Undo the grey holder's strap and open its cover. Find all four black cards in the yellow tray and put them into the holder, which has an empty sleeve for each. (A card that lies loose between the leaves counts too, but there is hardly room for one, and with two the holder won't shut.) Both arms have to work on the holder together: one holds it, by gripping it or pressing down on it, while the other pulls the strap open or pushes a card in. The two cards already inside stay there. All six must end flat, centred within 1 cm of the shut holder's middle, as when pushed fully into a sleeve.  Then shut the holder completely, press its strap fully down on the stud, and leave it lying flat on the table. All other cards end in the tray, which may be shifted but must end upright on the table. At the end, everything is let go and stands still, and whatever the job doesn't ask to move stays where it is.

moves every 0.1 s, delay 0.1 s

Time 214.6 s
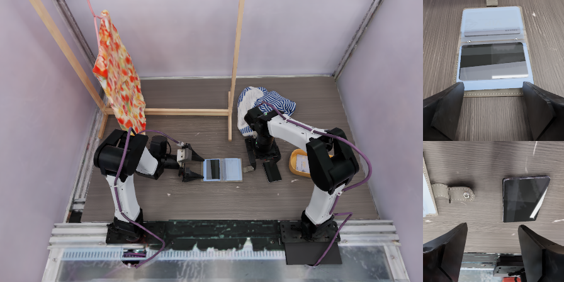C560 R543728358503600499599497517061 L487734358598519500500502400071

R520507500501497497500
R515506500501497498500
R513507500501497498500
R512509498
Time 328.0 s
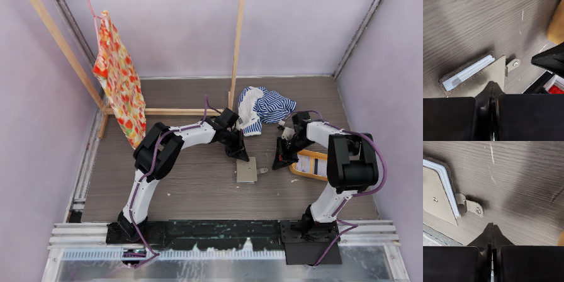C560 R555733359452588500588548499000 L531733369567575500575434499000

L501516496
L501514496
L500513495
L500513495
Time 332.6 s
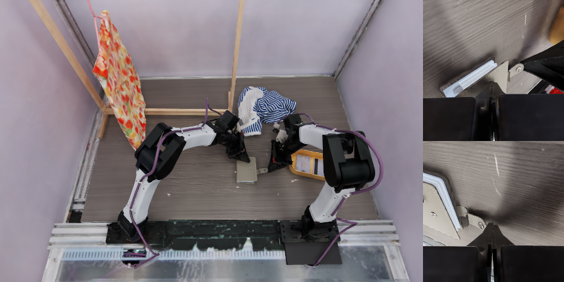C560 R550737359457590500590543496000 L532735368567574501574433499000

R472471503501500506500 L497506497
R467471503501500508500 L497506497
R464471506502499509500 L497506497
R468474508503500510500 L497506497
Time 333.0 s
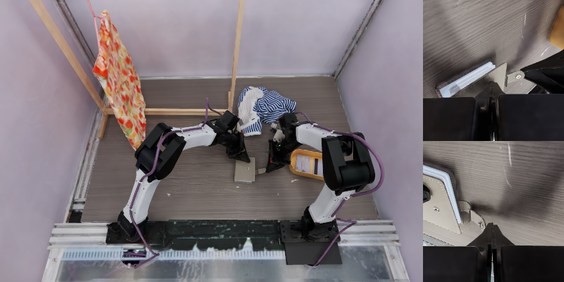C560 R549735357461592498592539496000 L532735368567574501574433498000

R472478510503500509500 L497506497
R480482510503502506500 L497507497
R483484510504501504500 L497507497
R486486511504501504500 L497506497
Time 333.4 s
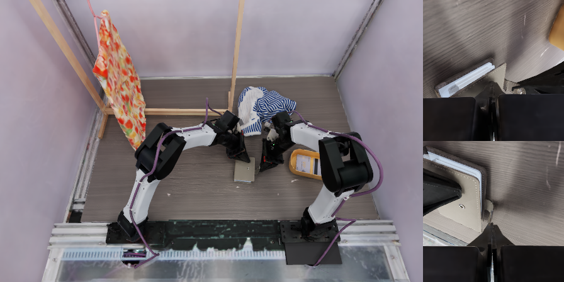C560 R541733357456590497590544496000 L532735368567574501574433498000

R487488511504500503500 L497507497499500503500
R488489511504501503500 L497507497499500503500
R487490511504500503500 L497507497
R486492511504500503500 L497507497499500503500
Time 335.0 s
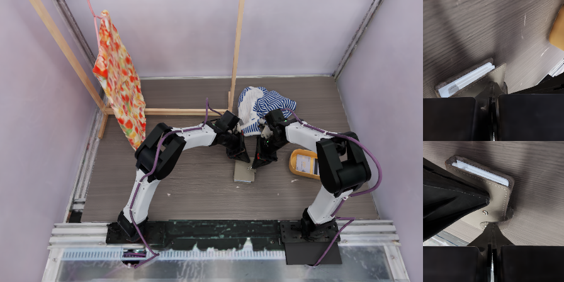C560 R534730360453588500588547496000 L532735368567574502574433498000

R502501499 L497506497
R503501499 L497506497
R503501498 L497506497
R503501498 L497506497
R502501498 L497506497
R502501498 L497506497
R502501498 L497506497
R502501498 L497506497
R502504497 L497506497
R501507496 L497506497
R501507496 L497506497
R501510496 L497506497
R502513496 L497506497
R502512496 L497506497
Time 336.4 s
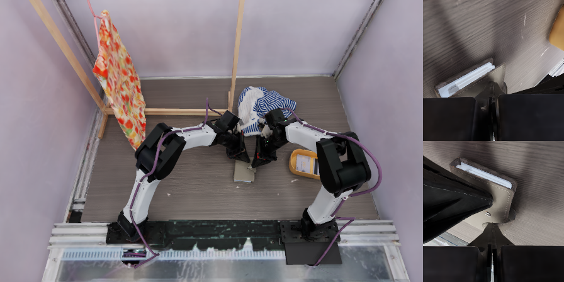C560 R534730360452588501588548497000 L532735368567574502574433498000

R503515496 L497506497
R504517495 L497506497
R504516495 L497506497
R504514493498500498500 L497507497
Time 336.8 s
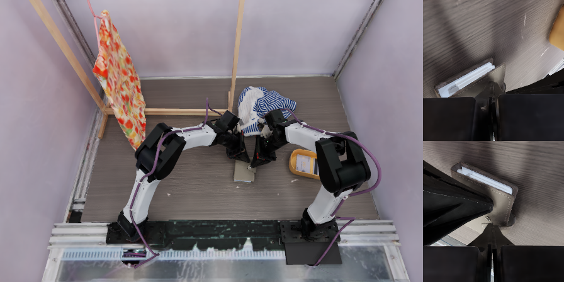C560 R533731361451587502587549498000 L532735368567574502574433498000

R504511492497500497500 L497506497
R505509491497500497500 L497506497
R505509491497500497500 L497506497
R505509491497501497500 L497506497
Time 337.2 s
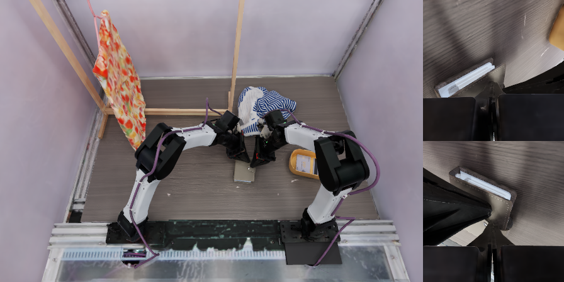C560 R533732362451587503587549498000 L532735368567574502574433498000

R505508491497501497500 L497506497
R505508491497500497500 L496506497
R505507492496500497500 L496506497
R505507491496500498500 L496506497
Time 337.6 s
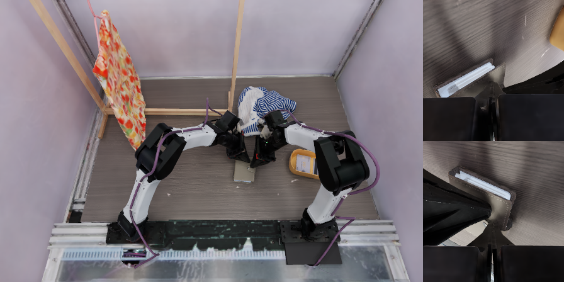C560 R533733361451587503587549498000 L532735368567574502574433498000

R505507491496500498500 L497505497
R505507491496500497500 L496505497
R505507491496500497500 L496505497
R505507491496500497500 L496505497
R505507491496500497500 L497505497
R505507492496500497500 L497505497
R506502492496500497500 L496501497
R507497492496500497500 L495496498
R513489491496500497500 L489489498
R519481490496500497500 L484481499
R528470487497500495540 L475473499498501504500
R535460487498501493540 L467465499499501506500
R538453489501501490540 L458456499499501509540
R540451488501500487540 L455448502501501510540
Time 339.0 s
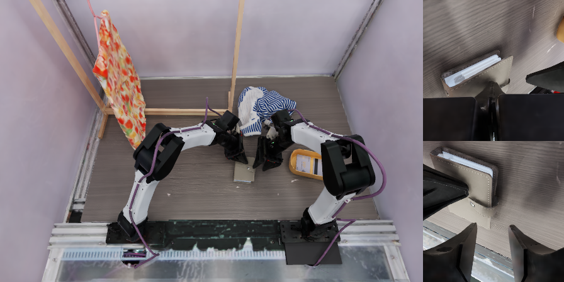C560 R540728358455589500589545494040 L528735366562578499578438499003

R538458484500500485540 L458443505503502511540
R536465480497501484534 L458447505504502515540
R526476483497500488511 L470450506504502510540
R517483488498500492506 L478452506505502506534
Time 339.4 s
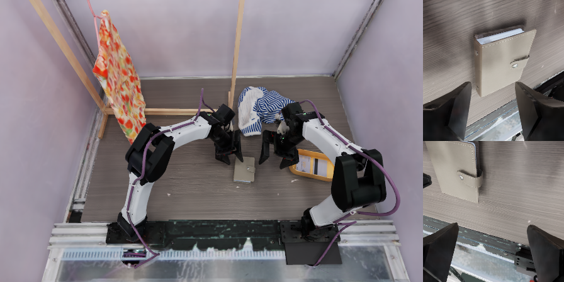C560 R549717355466594502594535494084 L517729365548588497588452498065

R510488494499499495500 L484455505505501502511
R507490497 L488456506505501500505
R505489500 L492455508505500498500
R504489501 L497455509506500495500
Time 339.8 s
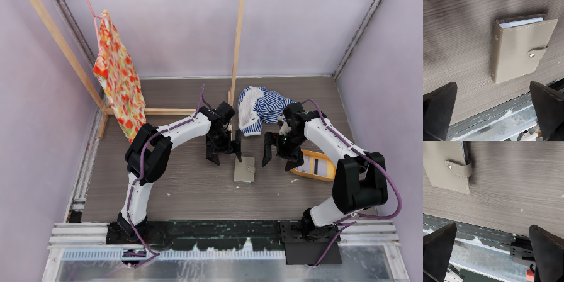C560 R552716353470595499595530493087 L511727363537593495593463497087

R503490502 L500457510506500493500
R502493501 L502459510506500492500
R501496500 L503459510506500491500
L505459511506499490500
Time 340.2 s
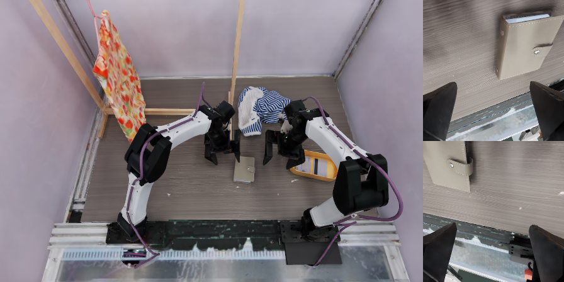C560 R552713353470596500595530494087 L509727363534594495594466496087

L505459511506499490500
L505461511506499490500
L504469508504499492500
L502483504501500495500
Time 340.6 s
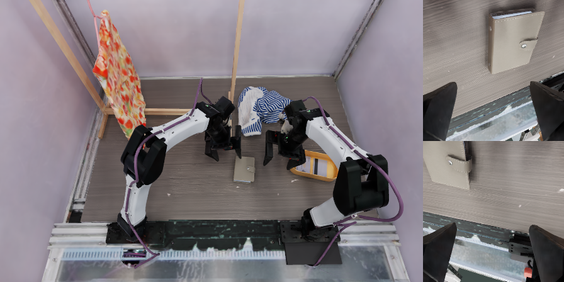C560 R552713353471596500595529494087 L511721364538593499592462494087

L499497501
L499506498
L499508497
L500508498
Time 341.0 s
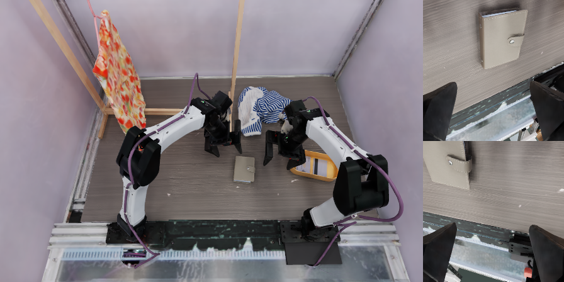C560 R552713353471596500595529494087 L511714366543590501590457494087

L499508499
L499508499
L499508499
L499508500
L499507500
L499505500
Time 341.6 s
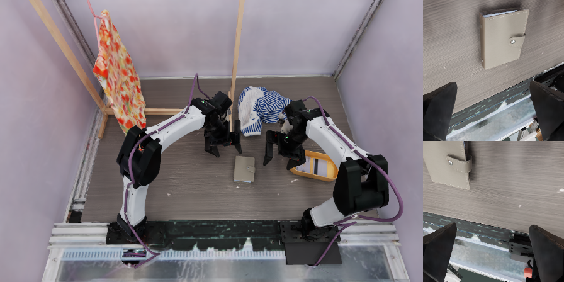C560 R552713353471596500595529494087 L511715366543590500590457494087

L500502500
hold
hold
hold
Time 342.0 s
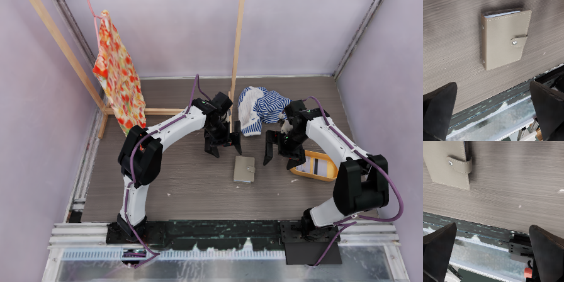C560 R552713353471596500595529494087 L511716366542591500591458495087

hold
hold
hold
hold
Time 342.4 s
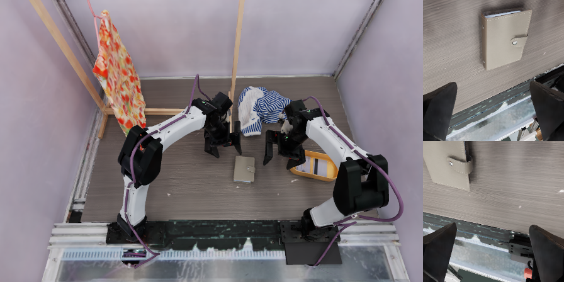C560 R552713353471596500595529494087 L511716366542591499591458495087

hold
hold
hold
hold
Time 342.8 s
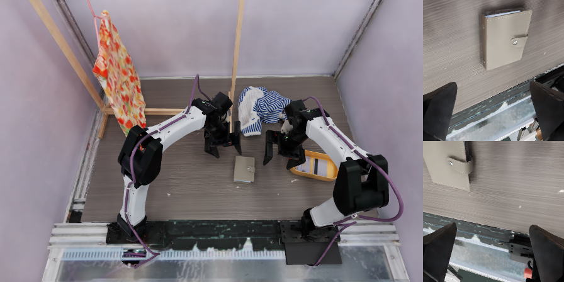C560 R552713353471596500595529494087 L511716366542591499591458495087

hold
hold
hold
hold
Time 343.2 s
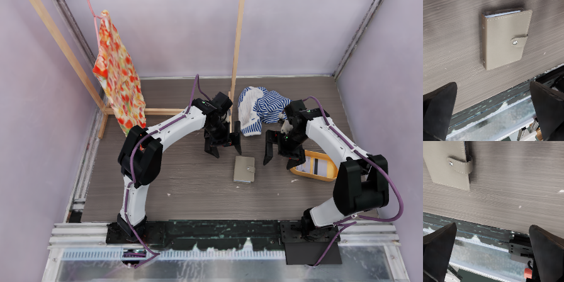C560 R552713353471596500595529494087 L511716366542591499591458495087

done
